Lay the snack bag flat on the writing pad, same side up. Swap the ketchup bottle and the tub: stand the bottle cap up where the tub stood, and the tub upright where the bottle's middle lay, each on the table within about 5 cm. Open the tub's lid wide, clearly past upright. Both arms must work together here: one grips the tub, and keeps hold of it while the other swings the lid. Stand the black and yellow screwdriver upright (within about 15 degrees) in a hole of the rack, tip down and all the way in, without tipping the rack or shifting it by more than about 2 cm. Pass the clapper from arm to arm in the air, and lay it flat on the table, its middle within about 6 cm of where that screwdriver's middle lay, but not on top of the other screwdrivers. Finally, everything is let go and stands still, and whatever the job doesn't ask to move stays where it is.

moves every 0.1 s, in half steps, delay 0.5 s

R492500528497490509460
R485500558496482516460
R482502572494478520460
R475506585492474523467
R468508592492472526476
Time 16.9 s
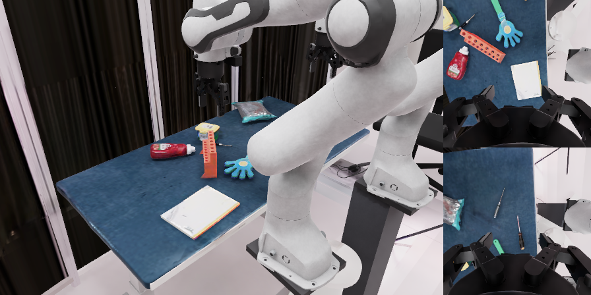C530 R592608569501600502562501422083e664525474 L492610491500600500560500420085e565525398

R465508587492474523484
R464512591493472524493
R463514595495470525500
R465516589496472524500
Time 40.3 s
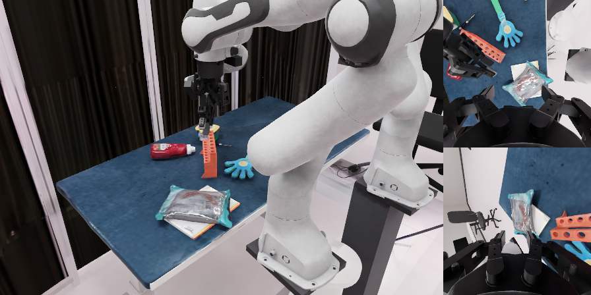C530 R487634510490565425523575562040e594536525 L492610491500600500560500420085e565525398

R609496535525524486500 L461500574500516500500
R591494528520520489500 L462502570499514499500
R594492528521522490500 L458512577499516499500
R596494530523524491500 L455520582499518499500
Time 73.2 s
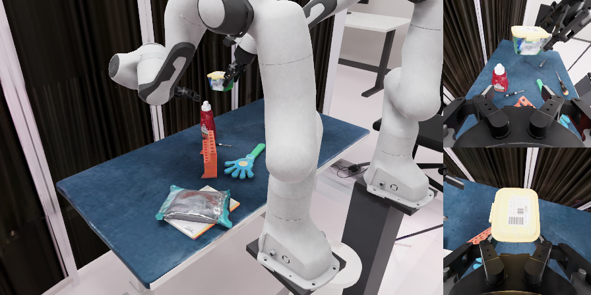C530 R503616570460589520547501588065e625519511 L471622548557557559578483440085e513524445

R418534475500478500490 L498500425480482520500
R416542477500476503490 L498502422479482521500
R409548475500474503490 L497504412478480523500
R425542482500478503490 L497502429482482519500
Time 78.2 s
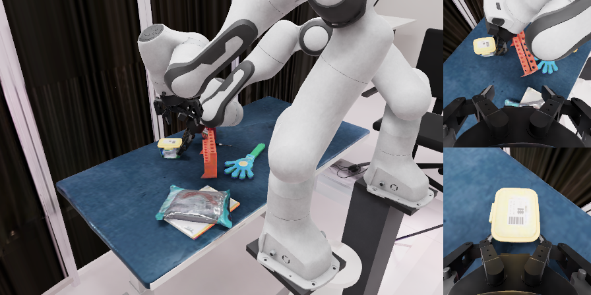C530 R456680554448585501501499600065e573562529 L469624501515592536597493476082e555518431

L457558558480496466460
L459558555479496468463
L458562560479496468472
L459568561477496469481
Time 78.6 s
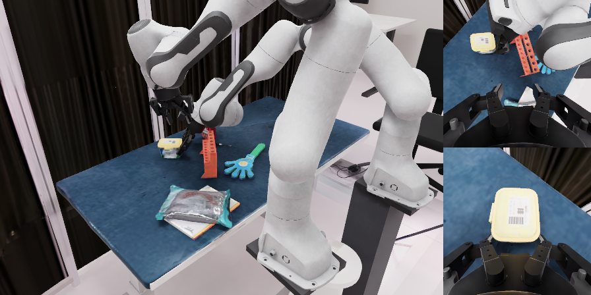C530 R456680554448585501501499600065e573562529 L464626510526593525596479480046e540518436

L461570563477496469490
L464576560477496472500
L464580557479496473500
R503500503 L464582551479498476500
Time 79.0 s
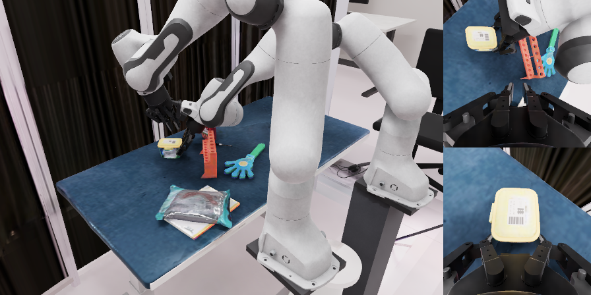C530 R456680554448585501501499600065e573562529 L458637517539591515592463485006e516523442

R503500503 L468586544479498479499
R503500503 L469588540481498482499
R503500503 L473584536484498485499
R503500503 L480560526486500489499
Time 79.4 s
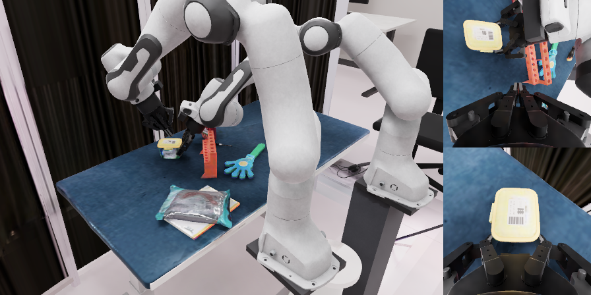C530 R456680554448585501501499600065e573562528 L453648525550586507586451490002e499534449

L486550520490500493499
L490538518491500494499
L493532516493500496499
L494528511493502499499
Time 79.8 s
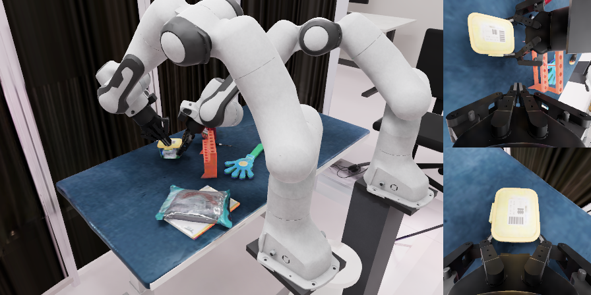C530 R456680554448585501501499600065e573562528 L450661530557582502582443495002e487545455

L496524510493502499499
L496520507494502500499
L496518507494500500499
L496518507
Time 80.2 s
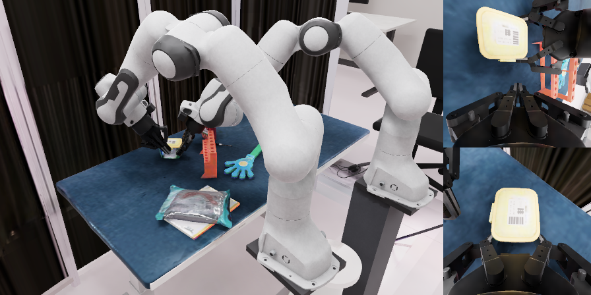C530 R456680554448585501501499600065e573562528 L449668532559581501581441496002e483552458

L494518509
L494518509
L493512507
L492508506
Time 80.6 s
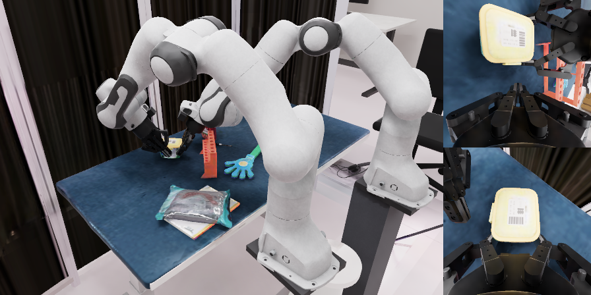C530 R456680554448585502501499600065e573562528 L450672534560580500580440496002e481555460

L492504506
L492502503
L493502504
L494502503
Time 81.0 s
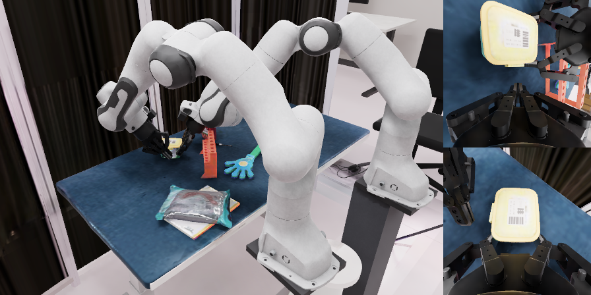C530 R456680554448585502501499600065e573562528 L450674534560580500580440497002e480557460

L494502503
hold
hold
hold
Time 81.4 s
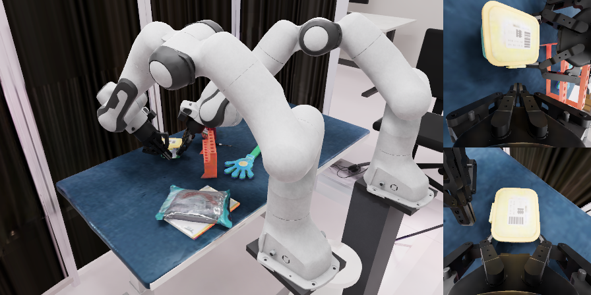C530 R456680554448585502501499600065e573562528 L449674534560580500580440497002e480557461

hold
L503498497
L503496497
L504496499
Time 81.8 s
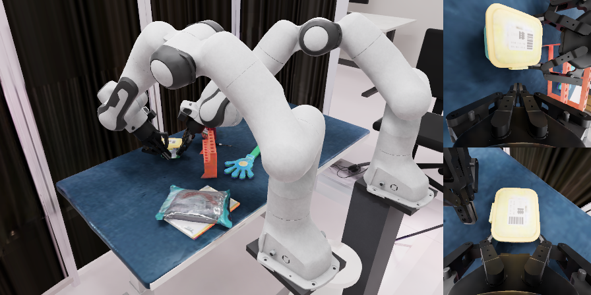C530 R456680554448585502501499600065e573562528 L449675535559581499581441498002e481558462

L504496499
L501496499
hold
hold
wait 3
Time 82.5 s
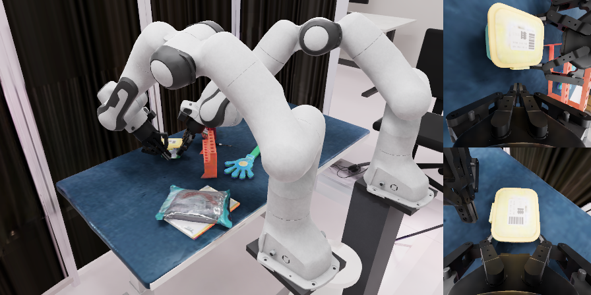C530 R456680554448585502501499600065e573562528 L449675535559581499581441498002e481558462

L503496517
L503494534
L502488549
L502488561
L503476554
L502466541
L500454534
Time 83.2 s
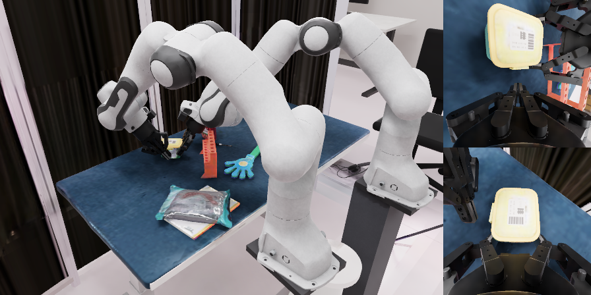C530 R456680554448585502501499600065e573562528 L449674535559581498581441498002e481558463

L499446530
L500446542
L502446558
L503454579
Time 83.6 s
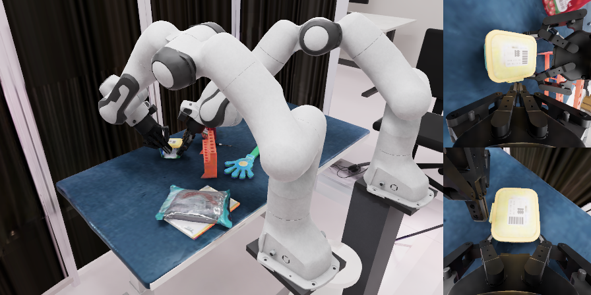C530 R456680554448585501501499600065e573562528 L449670542559581498581441497002e482559465

R497500494 L504466596
R496500490 L504482607
R496500487 L501500610506496500499
R494500486 L502518606506496500499
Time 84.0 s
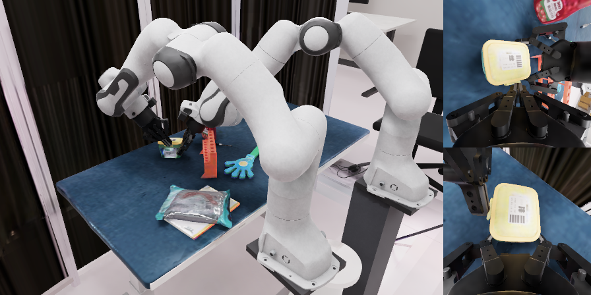C530 R457680555448585502502499600065e573562528 L449663544560580496580440498002e482559466

R494500489 L503522576
R496500493 L502520561
L498512548
R500500508 L496504544
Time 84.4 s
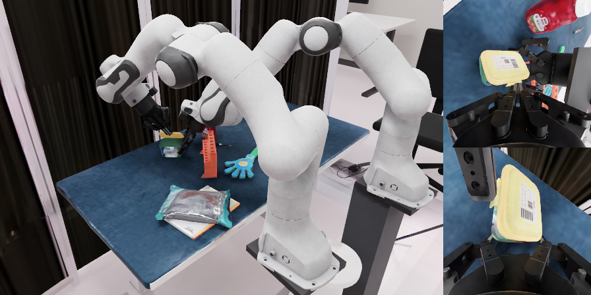C530 R457680556448586502503499600065e573562528 L449656553559581496581441498002e483562470

R500500511 L499502541
R500500511 L499502541
R500500511 L500502540
R500500511 L502502538
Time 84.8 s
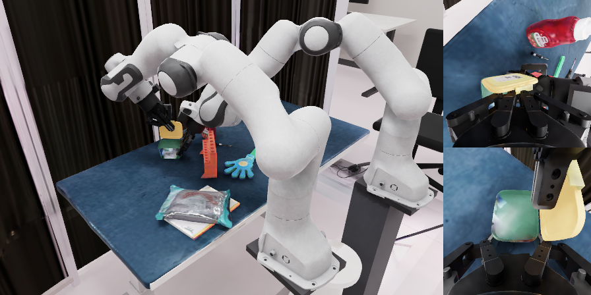C530 R456680553448586501501500600064e573562528 L450658562559581497581441498002e483569475

R500500511 L500502534
R501500510 L500504525
R500500508 L499504521
R499500504 L499504516
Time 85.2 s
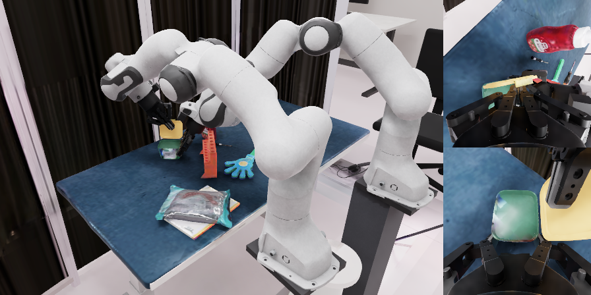C530 R456680553448586501501500600064e573562528 L450658566559580497580440498002e483573478

L500504514
R496500496 L502502513
R496500496 L503502511
R496500496 L503502511
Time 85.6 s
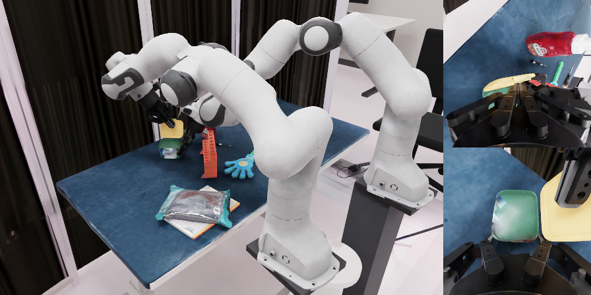C530 R457680554448586501501499600064e573562528 L450658568560580497580440498002e483577479

R496500496 L503502508
R497500497 L501500504
R497500497
hold
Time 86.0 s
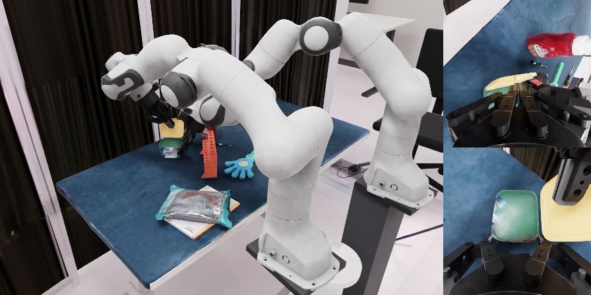C530 R457680555448586501501499600064e573562528 L449658569560580498580440498002e483578480

hold
hold
hold
R499500501501500501521 L497488472500500500539
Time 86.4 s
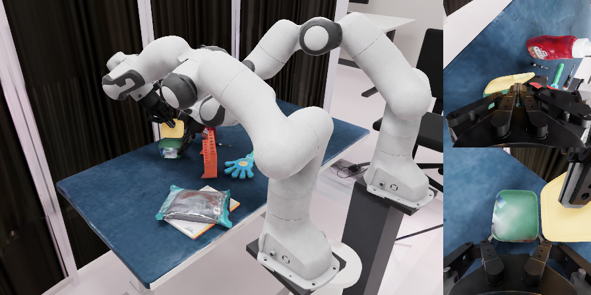C530 R457680554448586501501500600064e573562528 L450659570559580498580441498002e484579480

R499500501501500501521 L494478443500500500539
R499500501500500500521 L492470425500500500536
R500500500500500500515 L488464407503500500528
R501502501500500500507 L487462400504502501519
L491466401504502501510
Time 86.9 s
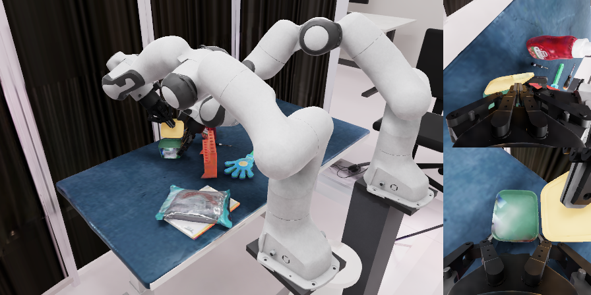C530 R456680554448585501501499600064e573562528 L449659570559580498580441498004e483577479

L489470400
L489474400
L489480405
R525496500 L495488431
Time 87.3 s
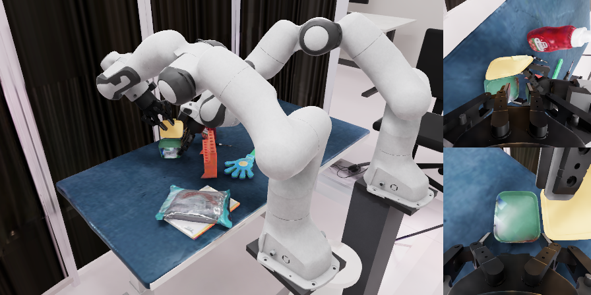C530 R456680554447585502501499600085e573562528 L446655560560580498580440499038e482571475

R551490500 L504494456
R558462498 L511500477
R559430497 L514504486
R552402495 L513504490
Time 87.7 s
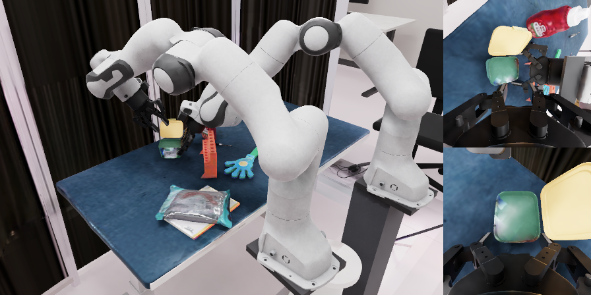C530 R456680554447585502501499600085e574562529 L441650546561579498579439499040e481562467

R551384491497502494500 L513504487
R552384487494508489500 L513506484
R558388484491514486500 L514510486
R552420487493514487500 L513514490
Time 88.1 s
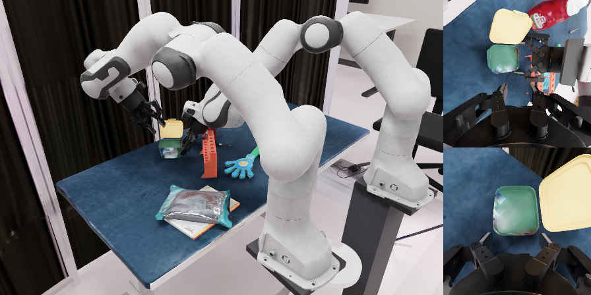C530 R460677555446584503502498600085e577558529 L441649544560580499580440498040e482558464

R558426484489524483500 L508512497
R566430484484536479500 L504508501
R575430484484546476500 L499502504
R580426481484552476500 L497498506
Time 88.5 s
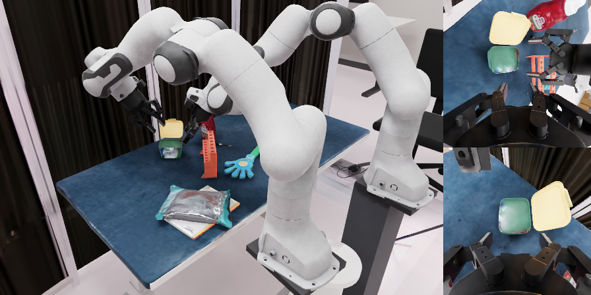C530 R463663555447585503504499600085e582549527 L441648542559581499581441497040e483556464

R588434477484556476500 L496498504
R595446475486558477500 L496498504
R602458477487558479500 L496498504
R604466477489558480500 L496498504
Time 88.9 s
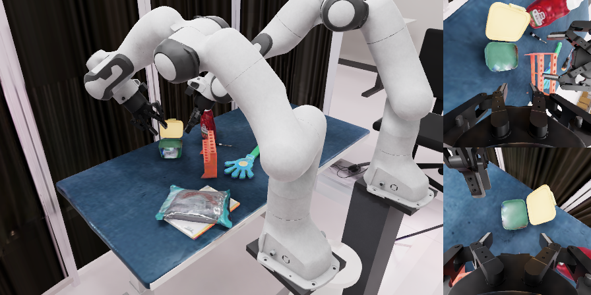C530 R468653554453588506517503598085e587540519 L443650541560580498580440497040e484555463

R607472477489560480500 L496498504
R607474477489560483500 L497500503
R609476475491562483500
R612478475493562484500
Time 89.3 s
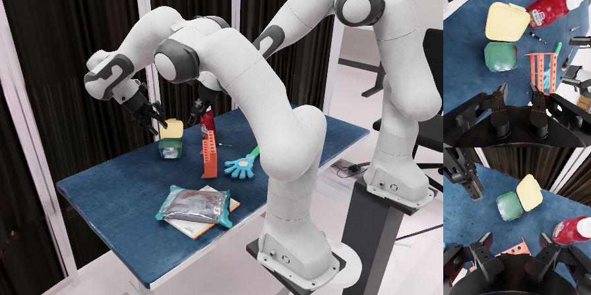C530 R476645552464593512543505590085e593533510 L443650541560580498580440497040e484555463

R613480474494562486500
R612482472496562487500
R613484474497562489500
R613486474500562489500
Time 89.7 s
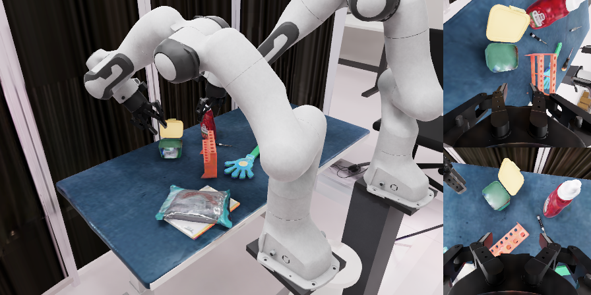C530 R488643550476595518566503575085e600528505 L442649542559581499581441497040e484555464

R613488474501560490500
R613490474503560491500
R613492474506560491500
R613492474507562493500
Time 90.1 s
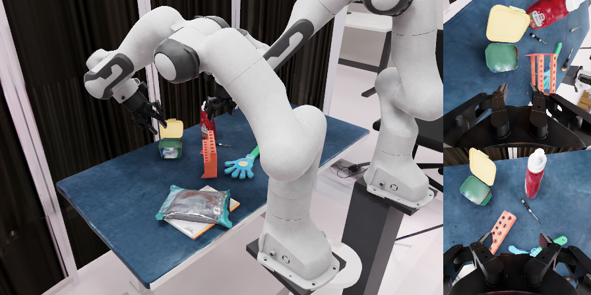C530 R501642547488596524585498553085e607525504 L442649542559581499580441497040e483555464

R613494474510562493500
R610496474511560494500
R610502474513560496500
R609504472513558496500
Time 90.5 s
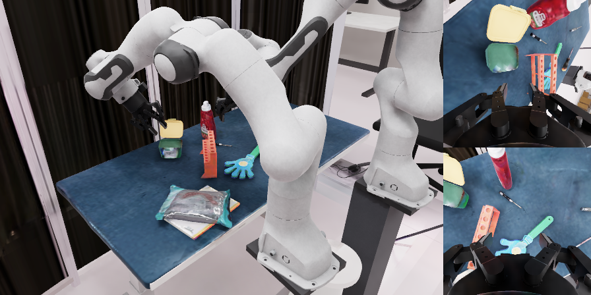C530 R514641545499596529596492527085e614522505 L442650542559580499580441497040e483555464

R609510472516558496500
R609514472518558496500
R607522474521558498500
R607530474524556498500
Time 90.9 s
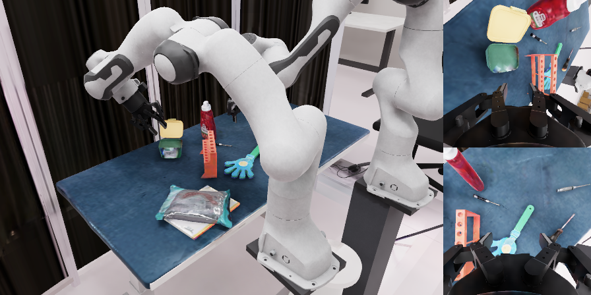C530 R528643542512593535599489495085e620520506 L442650542560580499580440497040e483556464

R599544477523550500500
R589556478521546498500
R576558482520540497500
R562560488518534498500
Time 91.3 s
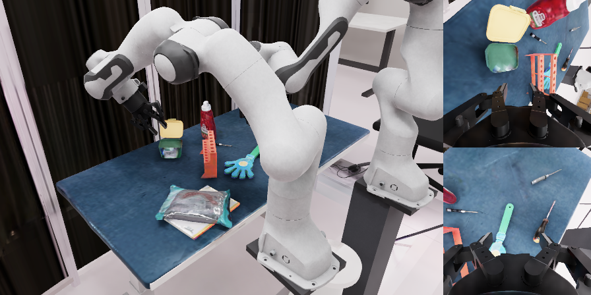C530 R540646539522590538595489470085e622519506 L442650542560580499580440497040e483556464

R548556491516528498500
R535550493514522500500
R528542494511518500500
R523534494508516500500
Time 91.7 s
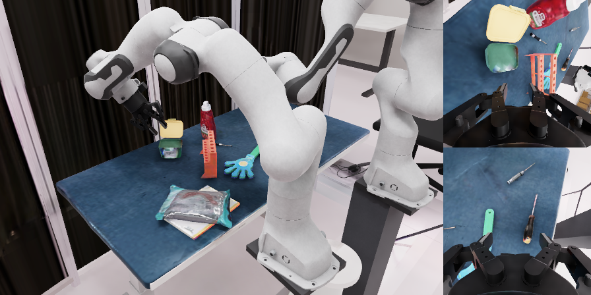C530 R552653536531586541586493449085e621520505 L442650542560580499580440497040e483556464

R520528494507514501500
R518524496506512500500
R518522493506512500500
R518522493506510500500
